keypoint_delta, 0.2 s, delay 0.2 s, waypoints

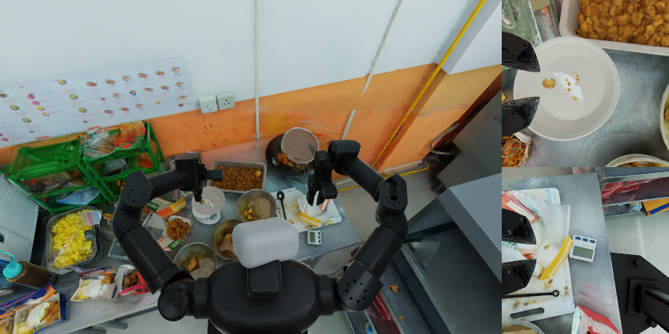R 277 1073 531, 2 97 -22, -99 0 -12, 19. L -258 1157 614, -1 100 0, 3 0 -100, 33. Camera 1268, -1 83 56, 100 1 0

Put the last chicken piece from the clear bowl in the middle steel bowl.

R500500500505500501496501500 L500545501500500505498500496
